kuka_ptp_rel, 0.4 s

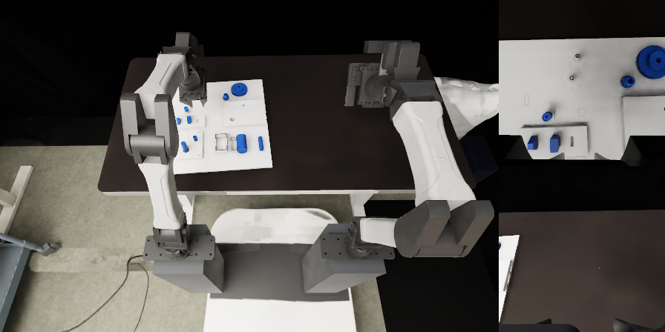R joints 0 71 72 -41 -1 0, 335 -250 237, 77 1 -64, 0 -100 -1, 72. L joints -4 116 98 -49 -1 -5, 445 221 95, 41 0 -91, 3 -100 2, 35. Camera -192 38 848, 47 1 -88, 0 -100 -2

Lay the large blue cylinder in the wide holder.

R: GRIP(72.6)
L: PTP_REL {A1 -6.18, A2 -1.71, A3 -1.20, A4 -4.81, A5 -1.68, A6 -6.17}
L: GRIP(43.3)
